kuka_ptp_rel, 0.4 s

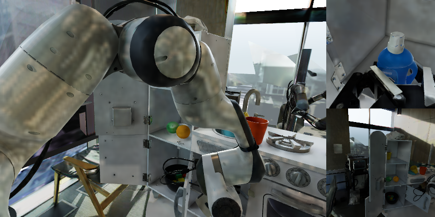R joints -36 39 6 -115 124 130 19, 655 -232 247, 91 23 -36, 24 -97 0, 69. Camera -79 -350 712, 86 46 -23, 48 -88 4

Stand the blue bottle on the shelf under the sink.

PTP_REL {A1 0.31, A2 0.00, A3 -0.44, A4 -0.12, A5 0.15, A6 -0.44, A7 0.17}
GRIP(87.6)
